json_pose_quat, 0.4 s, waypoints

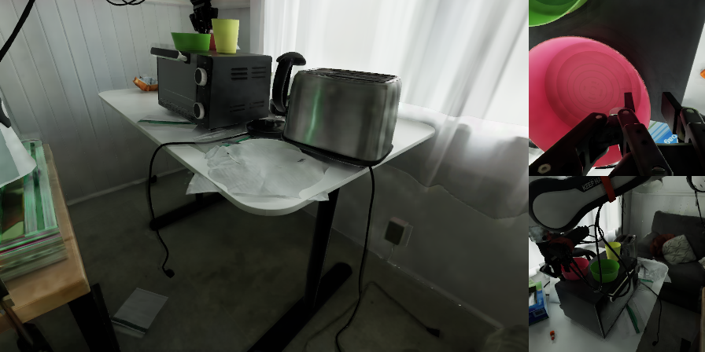R 624 293 235, 1 -16 -99, -15 97 -16, 31. Camera 114 -646 258, 57 66 -48, 77 -64 3
{"arm": {"position": [0.624, 0.293, 0.235], "rotation": [0.000, 0.077, -0.994, 0.081], "gripper": 0.031}}

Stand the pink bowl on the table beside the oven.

{"arm": {"position": [0.621, 0.289, 0.235], "rotation": [-0.004, 0.077, -0.994, 0.081], "gripper": 0.000}}
